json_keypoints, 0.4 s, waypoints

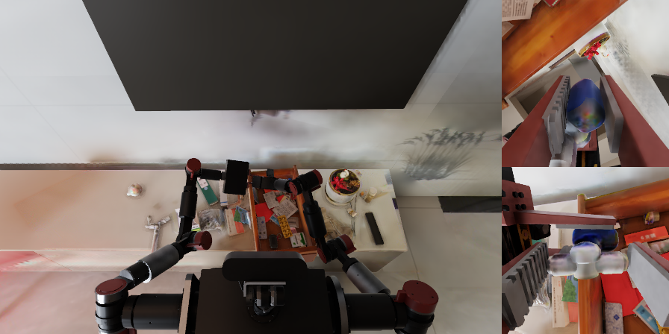R 514 -14 230, 55 33 -77, 9 -94 -34, 51. L 535 -10 207, 4 -96 -28, 83 -12 54, 20. Camera -102 19 1236, 57 1 -82, 0 -100 -1
{"right": {"points": [448.0, -53.7, 322.2, 510.4, 19.5, 242.0, 516.7, -47.2, 217.7]}, "left": {"points": [530.6, 104.8, 240.4, 552.1, -12.8, 217.9, 518.7, -7.9, 196.2]}}

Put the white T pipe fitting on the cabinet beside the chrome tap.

{"right": {"points": [448.1, -53.7, 322.1, 509.9, 25.4, 244.0, 517.2, -53.2, 215.4]}, "left": {"points": [530.4, 104.6, 240.7, 548.8, -12.5, 216.1, 521.4, -8.5, 198.4]}}
